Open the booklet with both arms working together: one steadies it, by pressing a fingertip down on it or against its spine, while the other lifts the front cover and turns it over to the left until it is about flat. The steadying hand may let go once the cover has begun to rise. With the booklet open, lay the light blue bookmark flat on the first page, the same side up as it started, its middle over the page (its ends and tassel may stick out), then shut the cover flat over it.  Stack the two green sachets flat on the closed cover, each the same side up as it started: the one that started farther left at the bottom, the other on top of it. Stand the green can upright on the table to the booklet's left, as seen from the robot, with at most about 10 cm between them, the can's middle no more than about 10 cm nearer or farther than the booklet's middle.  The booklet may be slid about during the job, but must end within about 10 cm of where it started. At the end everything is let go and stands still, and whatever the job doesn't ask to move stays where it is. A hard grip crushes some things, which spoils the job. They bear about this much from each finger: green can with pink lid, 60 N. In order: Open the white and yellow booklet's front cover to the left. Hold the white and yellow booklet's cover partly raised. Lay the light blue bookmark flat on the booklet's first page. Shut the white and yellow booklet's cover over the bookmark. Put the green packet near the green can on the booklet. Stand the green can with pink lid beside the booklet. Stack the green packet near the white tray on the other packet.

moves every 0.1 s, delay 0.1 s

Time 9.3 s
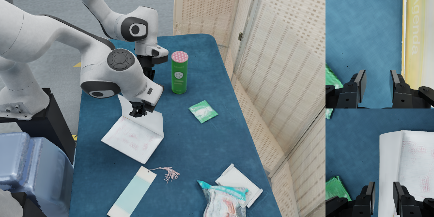C551 R477699414514596525454529416022e381577360 L473713449494585448455451426033e390579463

R522502514493507503500 L498475518492497499511
R519509521493504504516 L493477516493497499509
R518515523493501504516 L489482508495498499506
R517515519494500504513 L491486502497499499500
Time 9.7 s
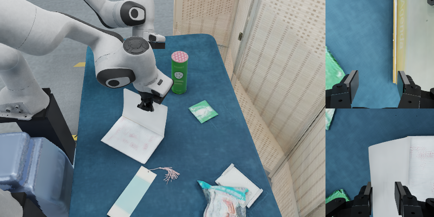C551 R485703421510598515448517416034e384585370 L471703455497579439457444429050e386576465

R516517520496500503520 L493493501
R513519520497500503515 L495501499
R512518519497501502512 L497504497
R509514513498501501508 L499513489
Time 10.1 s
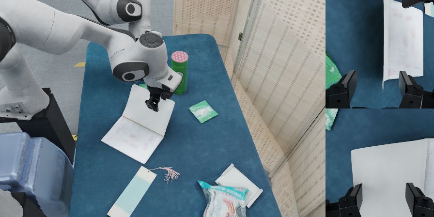C551 R490711428506599509448511416054e389594378 L468701454497578438457443430050e384575464

R504506507 L499522480
R502500503 L497521475
R501499501 L496511479
R500483501 L498501492
